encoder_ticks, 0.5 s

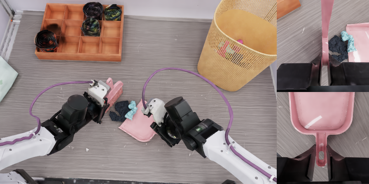R joints 36 75 39 -25 -10 -16, 207 -126 55, 27 43 -86, 83 -56 -1, 25. L joints -37 85 27 29 -3 -2, 304 85 65, 73 -49 -48, -55 -84 2, 10. Camera 4 -33 863, 40 1 -92, 5 -100 2
2457,2900,2493,1758,1934,1860,25,1629,3010,2357,2374,2017,2024,10

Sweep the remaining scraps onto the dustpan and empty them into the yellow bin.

2455,2895,2497,1753,1930,1843,0,1629,2994,2354,2354,2021,2042,0
